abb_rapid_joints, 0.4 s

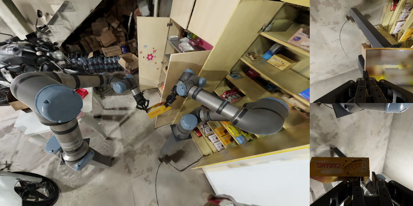R joints -65 -58 -136 -93 140 -233, 153 -280 440, -49 61 -62, -74 8 66, 30. L joints -129 -107 -104 -78 45 -34, 175 -129 351, -63 -39 -67, 18 -91 36, 2. Camera -274 -24 1078, 57 -21 -79, -21 -97 11
T_ROB_R: MoveAbsJ [-65.3,-57.7,-135.9,-92.6,139.8,-233.3], vmax, fine, tool0;
T_ROB_R: g_MoveTo 30.1;
T_ROB_L: MoveAbsJ [-129.4,-107.5,-104.3,-78.2,45.2,-34.0], vmax, fine, tool0;
T_ROB_L: g_MoveTo 1.9;

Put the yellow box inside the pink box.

T_ROB_R: MoveAbsJ [-69.6,-60.4,-130.7,-99.9,138.4,-239.6], vmax, fine, tool0;
T_ROB_R: g_MoveTo 29.9;
T_ROB_L: MoveAbsJ [-129.4,-107.4,-104.3,-78.2,45.2,-34.0], vmax, fine, tool0;
T_ROB_L: g_MoveTo 0.0;
